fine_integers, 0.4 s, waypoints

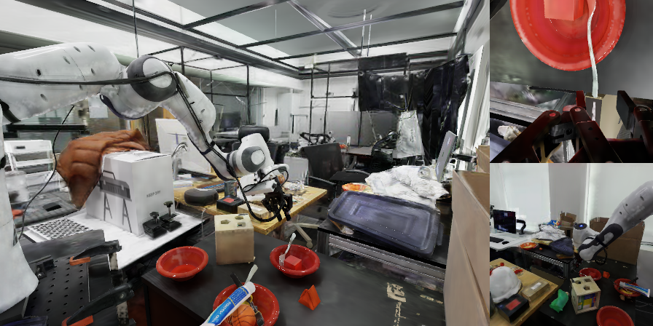R 784 56 156, 25 -29 -92, -24 91 -35, 36. Camera 173 -567 551, 56 81 -20, 82 -57 -1
78449,5619,15578,-4187,28570,-4838,3650

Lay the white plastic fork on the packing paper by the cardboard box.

80923,3942,6830,-6534,27793,-4821,3630
